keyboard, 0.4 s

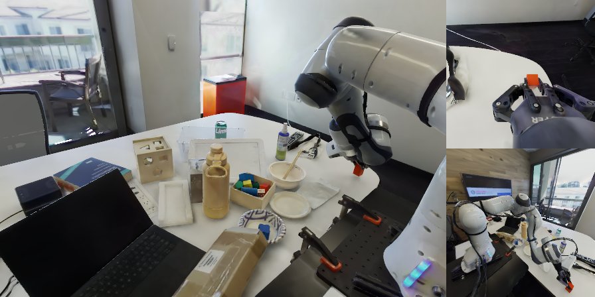R 612 564 931, 60 71 37, 54 -2 -84, 30. Camera 632, 1 47 88, 100 -3 0

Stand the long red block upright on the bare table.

> d1 x30
